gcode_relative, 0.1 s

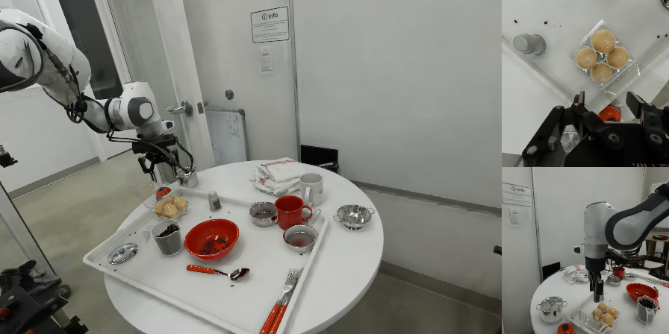R 678 276 142, 0 -3 -100, -76 66 -2, 63. Camera 133 -521 583, 72 53 -44, 54 -83 -13

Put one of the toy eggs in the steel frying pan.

G91 G1 X-0.4 Y0.2 Z-7.8 A0.0 B0.0 C0.0 S61.6
